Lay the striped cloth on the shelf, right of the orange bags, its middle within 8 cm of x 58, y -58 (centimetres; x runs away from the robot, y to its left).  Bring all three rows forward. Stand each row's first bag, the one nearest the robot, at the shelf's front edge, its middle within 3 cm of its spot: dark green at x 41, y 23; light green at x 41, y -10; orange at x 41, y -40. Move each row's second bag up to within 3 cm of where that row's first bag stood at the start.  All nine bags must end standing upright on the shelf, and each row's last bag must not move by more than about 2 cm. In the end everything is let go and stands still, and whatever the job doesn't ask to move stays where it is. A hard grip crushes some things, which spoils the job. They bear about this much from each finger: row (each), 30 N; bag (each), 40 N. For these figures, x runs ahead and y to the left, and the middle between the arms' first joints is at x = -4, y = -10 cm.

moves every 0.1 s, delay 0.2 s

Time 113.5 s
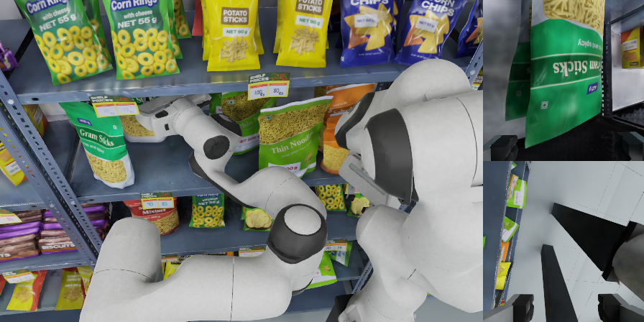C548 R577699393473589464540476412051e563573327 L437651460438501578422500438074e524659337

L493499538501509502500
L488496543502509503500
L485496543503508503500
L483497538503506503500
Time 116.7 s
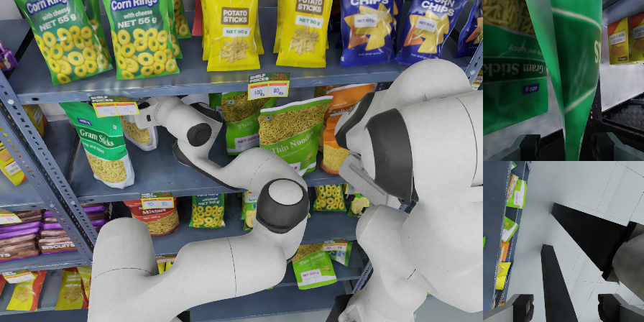C548 R577699393473589464540476412051e563573327 L420651467430499571429496430039e518659353

L502501501501500498495
L502501501501500498490
L501502501501501498490
L500501500500500499490
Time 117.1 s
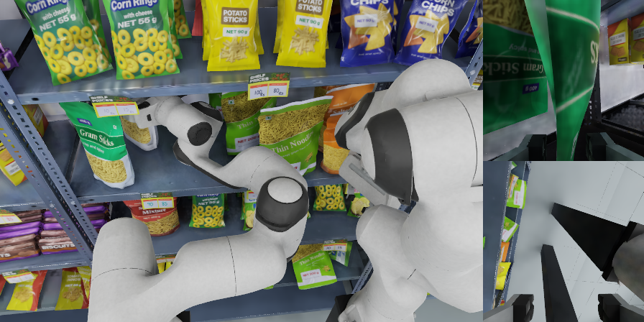C548 R577699393473589464540476412051e563573327 L420651467430499571429497430031e517658354

L500501500500500499490
L500501500500500500495
L500501500499500500491
L500501500499500500492
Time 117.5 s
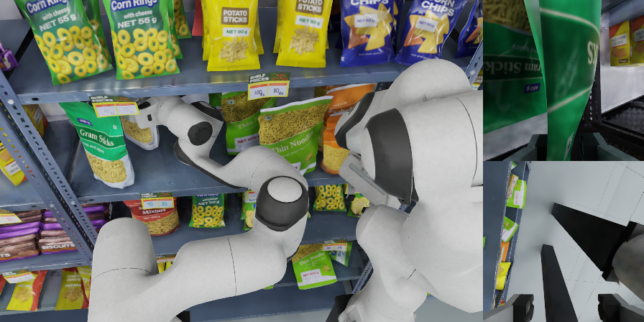C548 R577699393473589464540476412051e563573327 L421651467430500571429499430019e518658354

L500501500499500500495
L500501500500500500495
L499501499500500500505
hold
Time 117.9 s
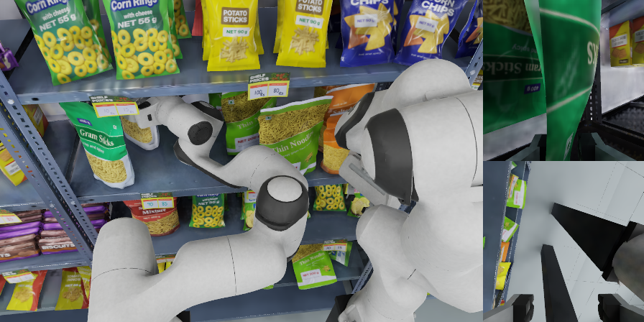C548 R577699393473589464540476412051e563573327 L421651467430500571429499430017e518658354

L499494499
L499487499
L499487499
L499487499
L499488499
L499488499
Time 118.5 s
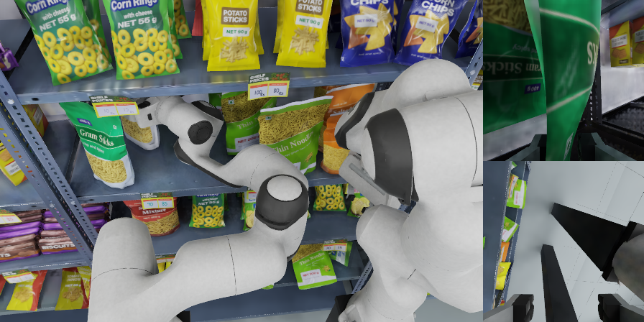C548 R577699393473589464540476412051e563573327 L421651467430501571429499430017e518657354

L499489499
L499490499
L498493498
L498496499
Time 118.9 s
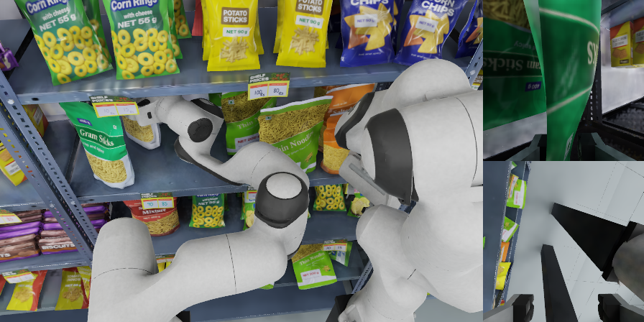C548 R577699393473589464540476412051e563573327 L421649467430501571429500430017e518655354

L499499499
hold
hold
hold
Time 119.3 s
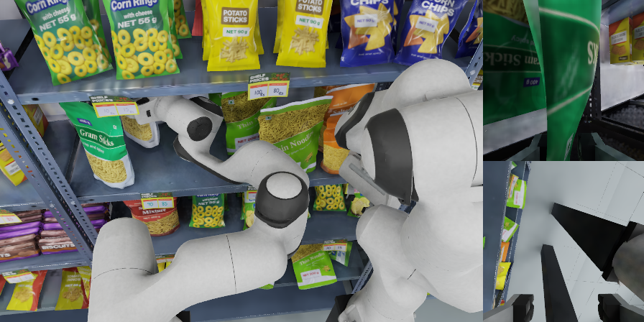C548 R577699393473589464540476412051e563573327 L420648467430500571429499430017e518654354

hold
L501499498
L502498496
L506495487501498500500
L511493479501496499500
L517493467502492498500
L522496459502490497500
L517501455501487496500
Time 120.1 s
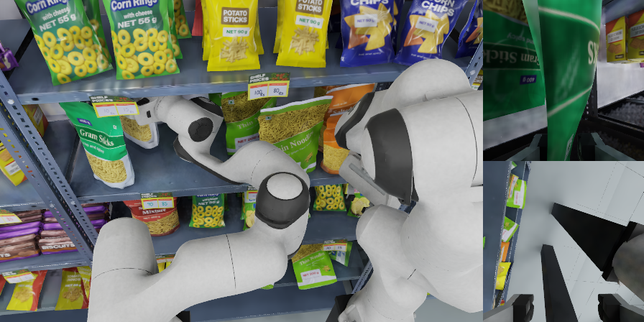C548 R577699393473589464540476412051e563573327 L421646464428498569431499428017e518653352

L509504455499486495500
L499506463498487495500
L490507470498489496500
L492511479499493497500
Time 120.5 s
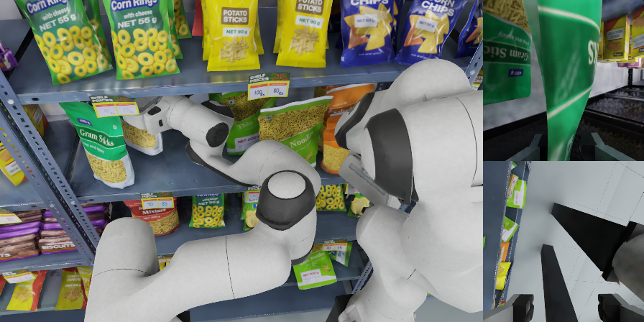C548 R577699393473589464540476412051e563573327 L425645453419497559441502420017e520645347

L497514485499495498500
L508517488
L517519489
L521517489
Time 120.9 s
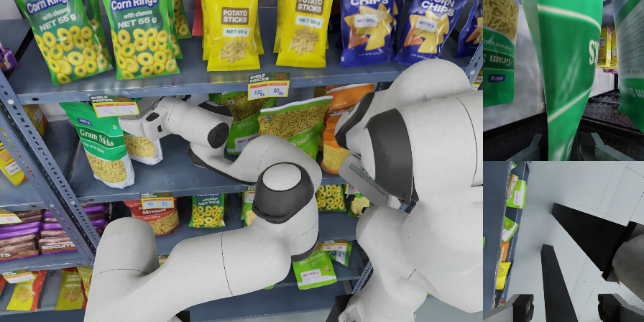C548 R577699393473589464540476412051e563573327 L422647447415500553447502415017e520639346

L523513489
L519512492502500498508
L514510494503500498500
L510508495503500497517
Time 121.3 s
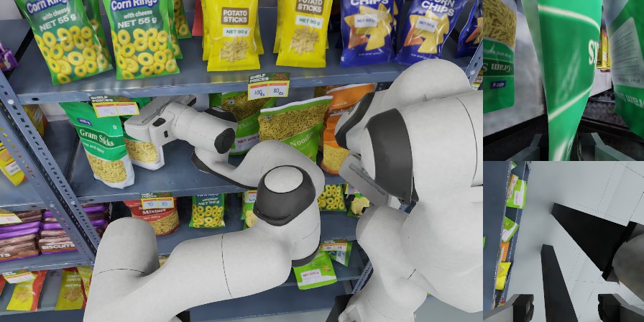C548 R577699393473589464540476412051e563573327 L426650445415500552448500415017e521640344

L507507496503500497516
L512507493502501497526
L517507489502502497515
L527506482500504498517
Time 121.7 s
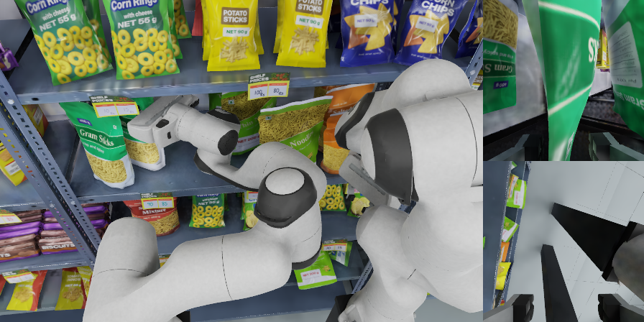C548 R577699393473589464540476412051e563573327 L428650444415499552448499415037e521640343

L535507475499506499507
L534507474499506499508
L530508476498505499500
L519508482499503498500
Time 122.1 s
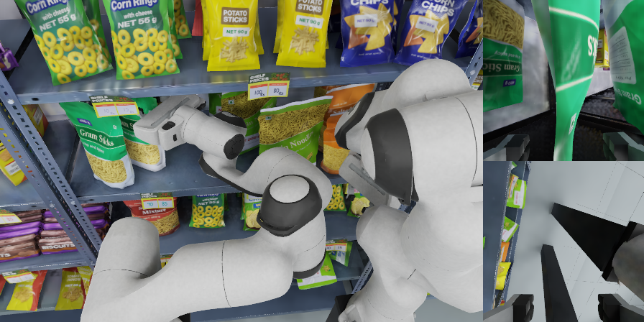C548 R577699393473589464540476412051e563573327 L434649442417498555445499417057e523640338

L509508489
L502508493
L499508496499499497500
L500508496499499497500
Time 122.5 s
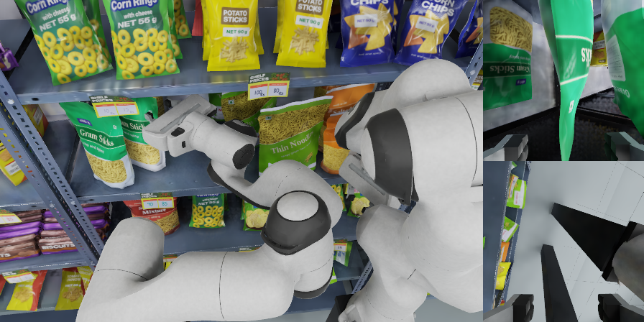C548 R577699393473589464540476412051e563573327 L440649438419498559441498419058e524640329

L501508497499499497500
L501508497
L501508497
L501506498
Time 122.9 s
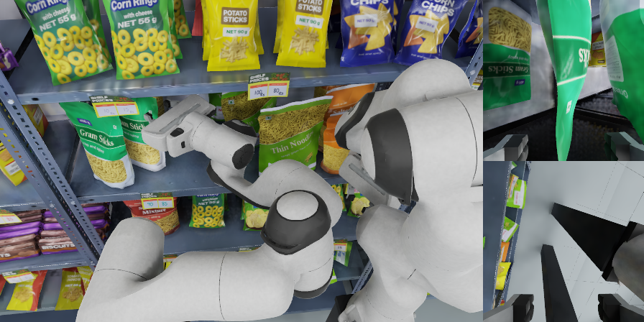C548 R577699393473589464540476412051e563573327 L440650438419498559442498419058e524639329

L502504498
L502501499
hold
hold
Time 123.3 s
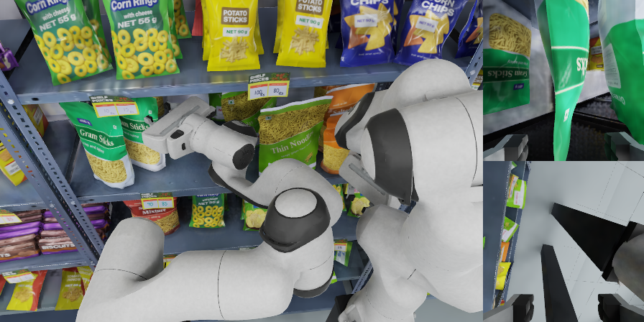C548 R577699393473589464540476412051e563573327 L440651437418501558442499418058e524638329

L502499501
L502499501
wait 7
L501500498500501500500
L502500496500502501500
L503502482499505502512
L504504469498508502512
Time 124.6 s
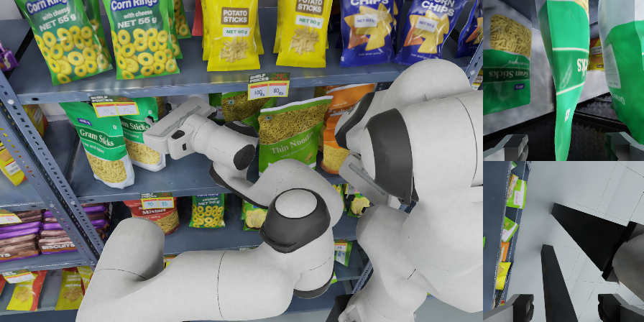C548 R577699393473589464540476412051e563573327 L440652437419501558442498419058e524638328

L492507453497509504512
L480508441497510505506
L460507440497508507500
L445505443498507508500
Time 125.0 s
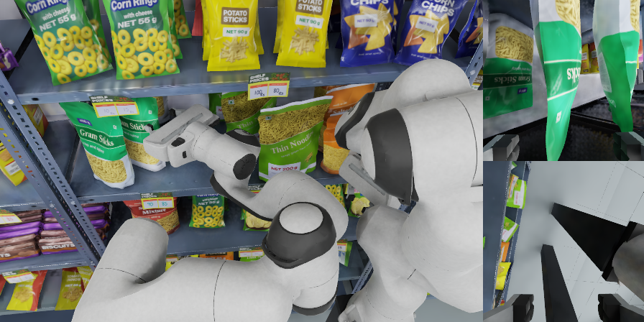C548 R577699393473589464540476412051e563573327 L442654430422503562438496422074e525639320

L446501457500506508500
L452496469502505508500
L469492483504504506500
L483491493505503505500
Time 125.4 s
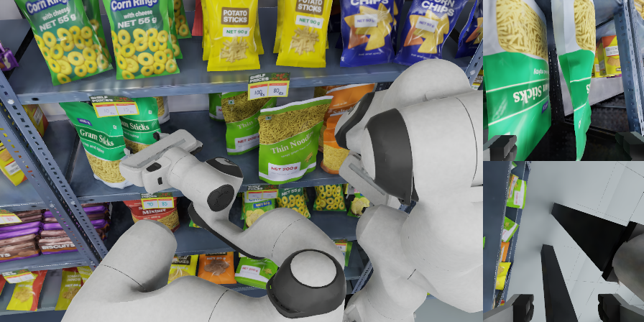C548 R577699393473589464540476412051e563573327 L431659414426506567433489426075e525647303

L492491498504502503500
L496493499504501501500
L496495499503501500500
L496495499503501500500
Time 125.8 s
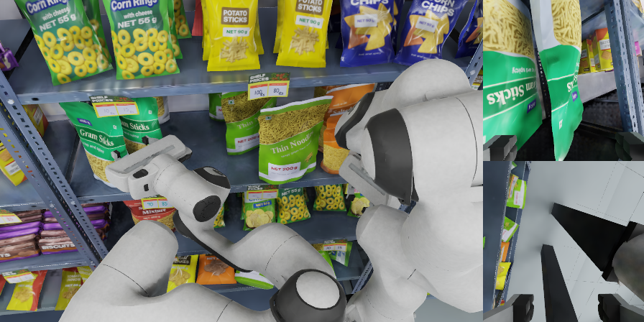C548 R577699393473589464540476412051e563573327 L426658411427502568433486427075e524656300

L496495499
L496495499
L498496499
L499498499
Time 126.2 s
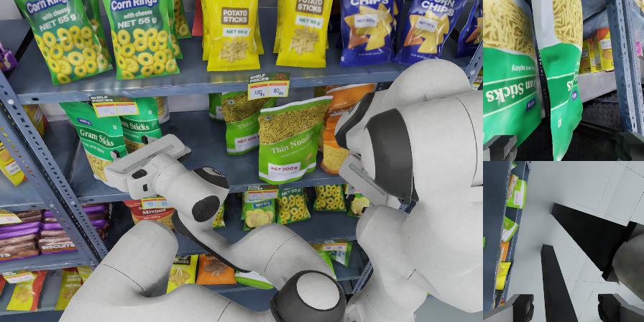C548 R577699393473589464540476412051e563573327 L425657411427501568432489427075e524657300

hold
hold
hold
hold
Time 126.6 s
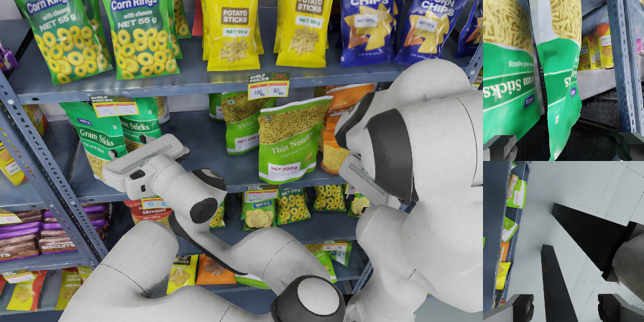C548 R577699393473589464540476412051e563573327 L425656411427499569432489428075e524660300

hold
L499501503
L498501505
L494501510
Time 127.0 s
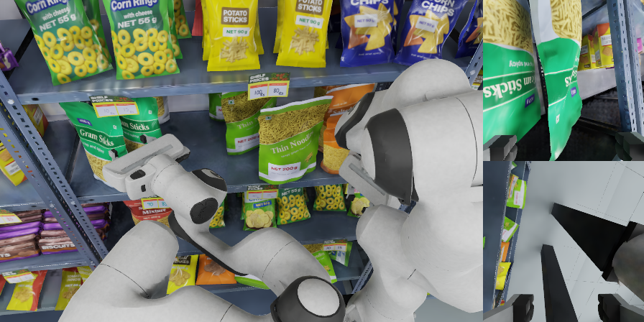C548 R577699393473589464540476412051e563573327 L425656411428499569432488428075e524661300

L491501515
L487500520500499499495
L484498524501499500495
L482496528502499501490e503528539
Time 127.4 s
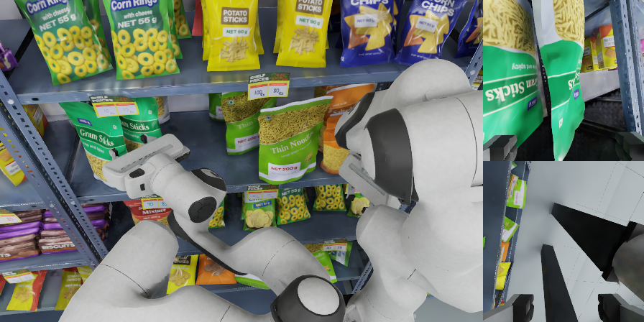C548 R577699393473589464540476412051e563573327 L424657412429501570430488429074e524661301

L481495530502499502494
L479495530502499502495
L477495530502499502500
L477495529502498502494
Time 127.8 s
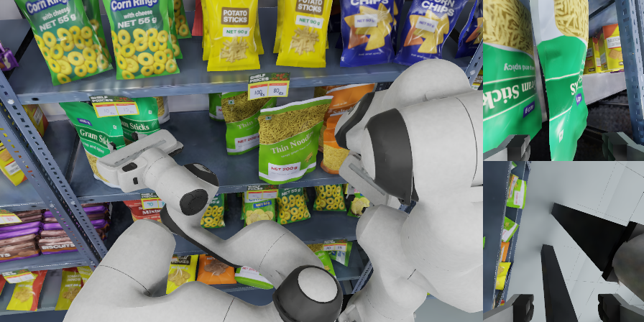C548 R577699393473589464540476412051e563573327 L419658417429503570430488430057e525665308

L478494529503499502495
L482494526503499503492
L486494523502499503500
L491494517502499503490
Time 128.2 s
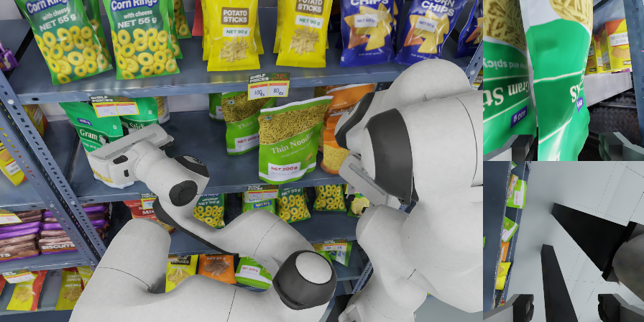C548 R577699393473589464540476412051e563573327 L412658423428503570431489429051e524670318

L495495511502500503500
L496496506501500503490
L496496504501500503493
L495495503501500502490
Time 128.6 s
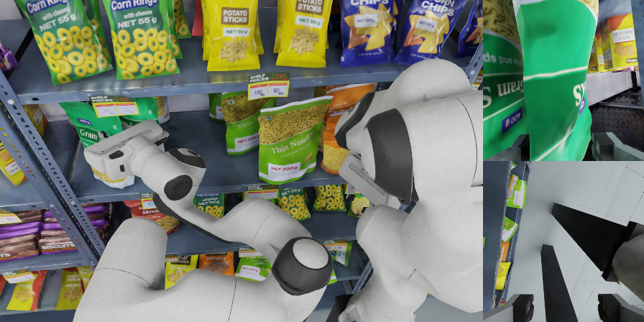C548 R577699393473589464540476412051e563573327 L410658426428502569431489428038e524669324

L494496503
L494495503502499502495
L494495502502499502490
L494495502502499502490
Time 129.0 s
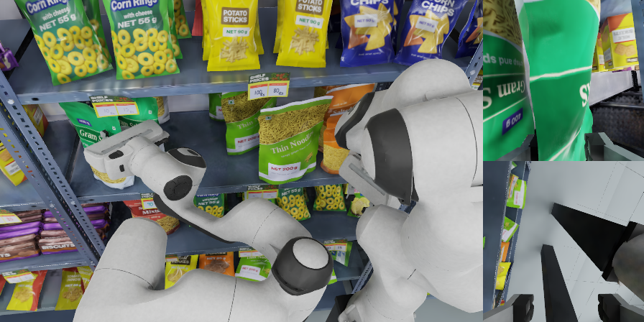C548 R577699393473589464540476412051e563573327 L410658426428502569431488429027e524669324

L494496502502499502490
L494496503502499502490
L495496503502499502491
L497497504501500502495
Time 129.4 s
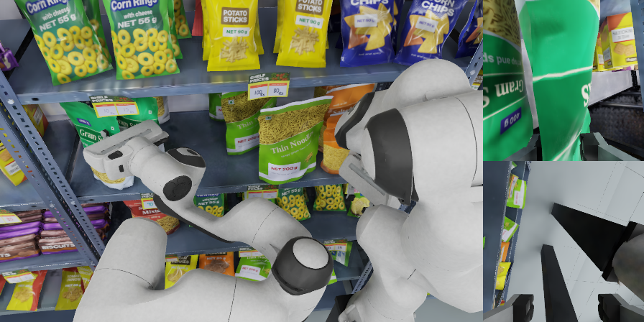C548 R577699393473589464540476412051e563573327 L409658425428502569431489429020e524669325

L499498505500500502495
L500491504500500502495
L500485503500500501505
L501485502
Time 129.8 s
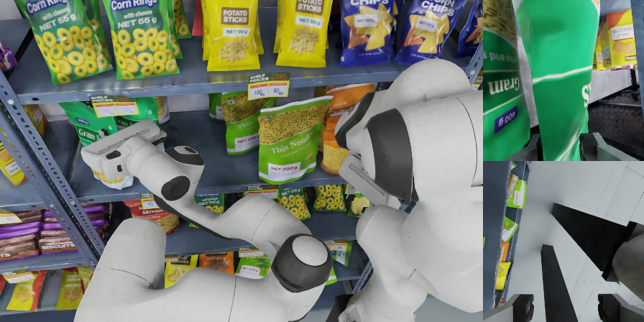C548 R577699393473589464540476412051e563573327 L408657426428501569431489428019e524669326

L502487500e500500499
L502491498e500500496
L503493497
L502493496
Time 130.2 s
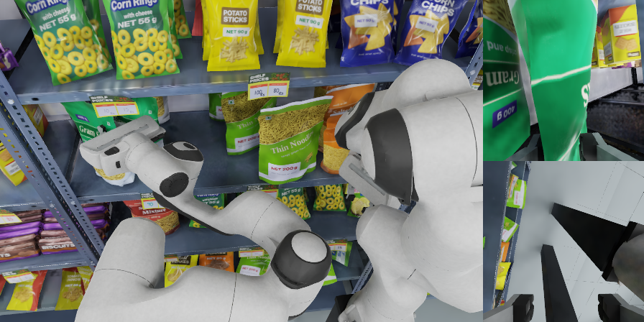C548 R577699393473589464540476412051e563573327 L407655427428500569431489428019e524668328

L502493496
L502493496
L502494496
L501495495
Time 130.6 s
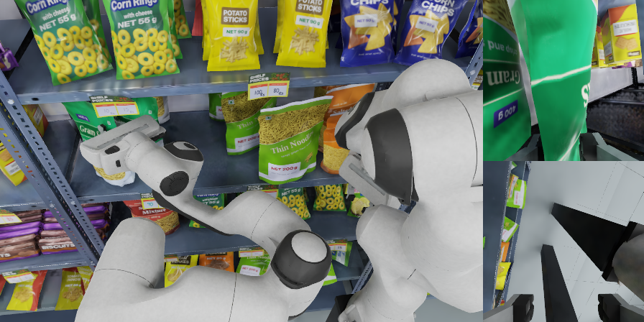C548 R577699393473589464540476412051e563573327 L408655427428501569431489428019e524668328

L501497495
L502498496
L503499497
L503500499
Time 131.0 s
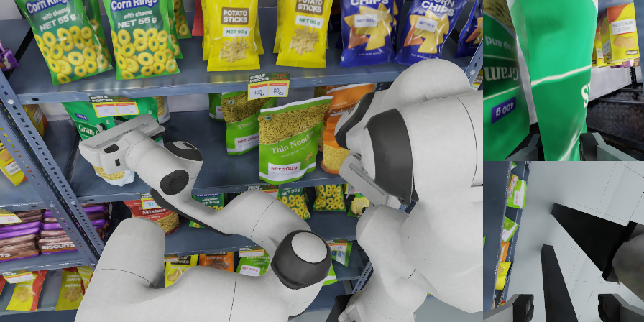C548 R577699393473589464540476412051e563573327 L407653427427501569432489428019e524668328

hold
hold
hold
hold
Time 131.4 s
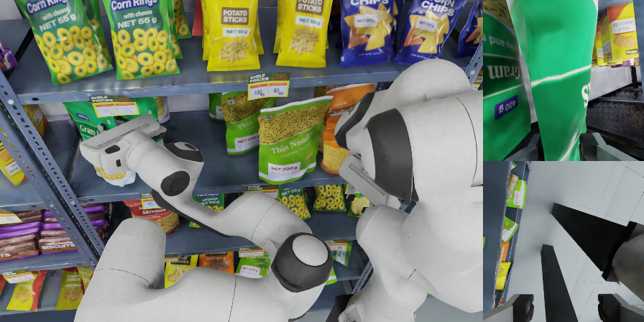C548 R577699393473589464540476412051e563573327 L408653426428500569431489428019e524668326

hold
L501499499
L503498499500498500500
L511496496500496500500
L520495495500495499500
L532498496500492497500
L540503497500489495500
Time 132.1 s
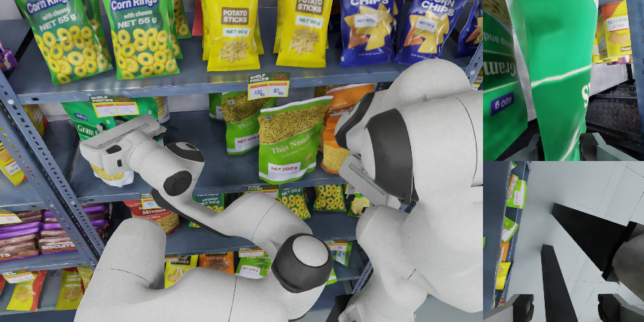C548 R577699393473589464540476412051e563573327 L409651425426497567434486426019e524667326

L540510501499486492500
L535514505497483489500
L524518510496485488500e497410528
L513520514495487489500
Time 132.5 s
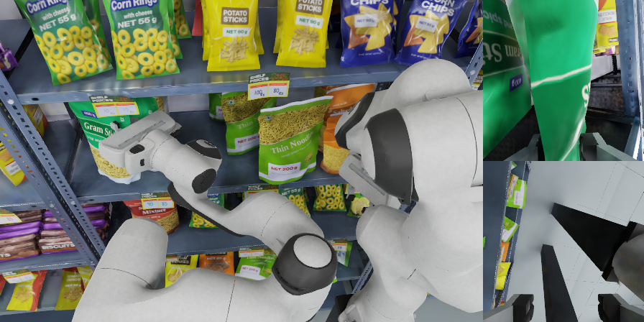C548 R577699393473589464540476412051e563573327 L420648422419490558443487419019e525660323

L504522513496491489500
L501524510497494491500
L503523506498496493500
L508522503498497494500
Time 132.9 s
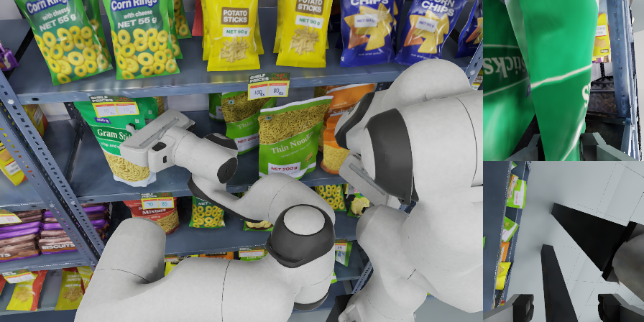C548 R577699393473589464540476412051e563573327 L426651424413494549452488413019e526646327

L508518502498498494500
L507513503498499494500
L504509503499499494514
L503506503499499494500
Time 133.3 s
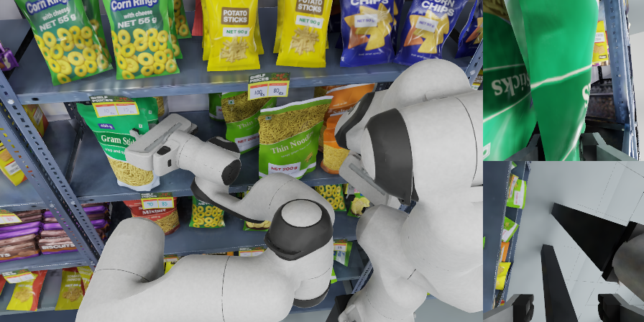C548 R577699393473589464540476412051e563573327 L428656424412495548453487413019e525646328

L502506503499499493516
L502507505499500493506
L502507505498500493512
L502508504498500493508
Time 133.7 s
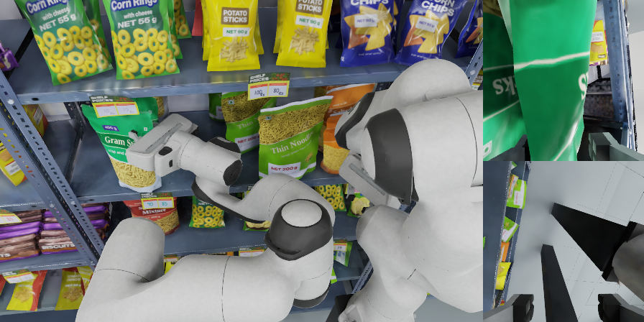C548 R577699393473589464540476412051e563573327 L428655424412494547454487412036e525646328

L501508504498499493505
L501509503498499493500
L501509503498499493500
L500509503498499493500
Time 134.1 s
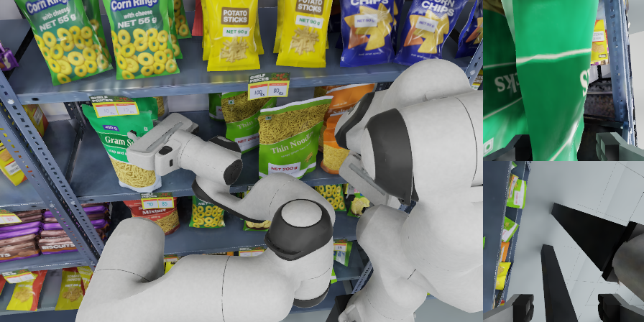C548 R577699393473589464540476412051e563573327 L429655424412494547454488412046e525645328

L499508502498499494500
L498506501498499495500
L498504500498499497500
L499503499
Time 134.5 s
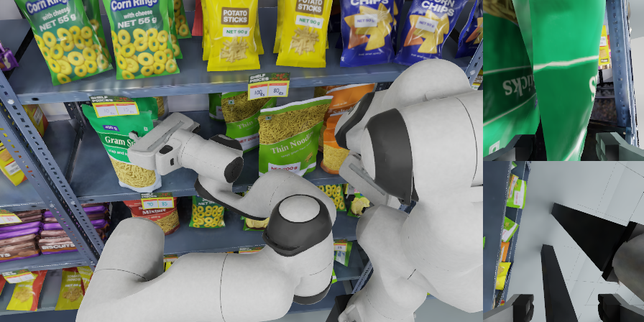C548 R577699393473589464540476412051e563573327 L429656425412498548453489412046e525642329

hold
hold
hold
hold
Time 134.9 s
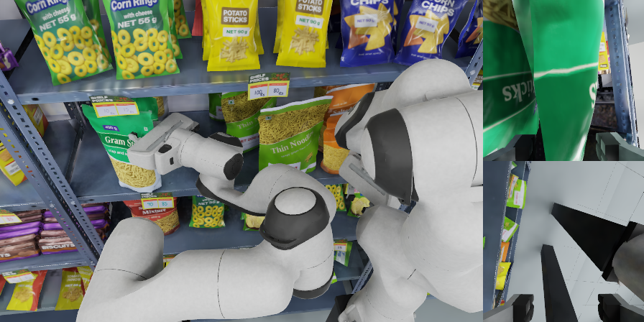C548 R577699393473589464540476412051e563573327 L429657425412502547453489412046e524639330

L506499497
L511499494
L526497489500504502514
L540497484498507503514
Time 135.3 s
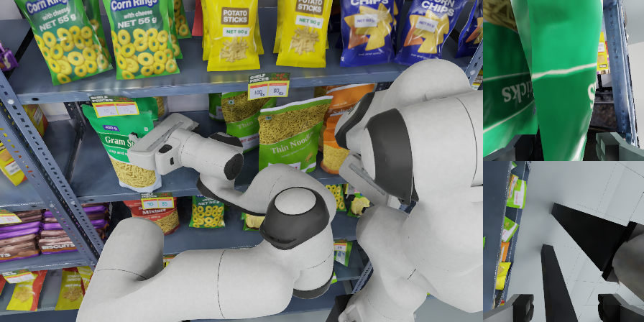C548 R577699393473589464540476412051e563573327 L429657425411502546454489412046e524639329

L557494484495518504518
L569493484493527504510
L575488483490536506512
L575482483488542508506
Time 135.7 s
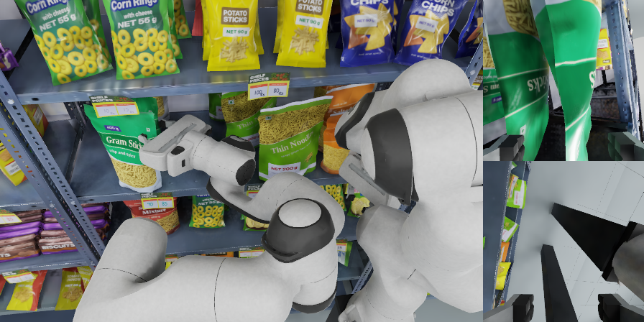C548 R577699393473589464540476412051e563573327 L440656424415499553448486416067e525639320

L573476480487544510500
L569472477487545511500
L565469473486544512500
L562468469486543513500
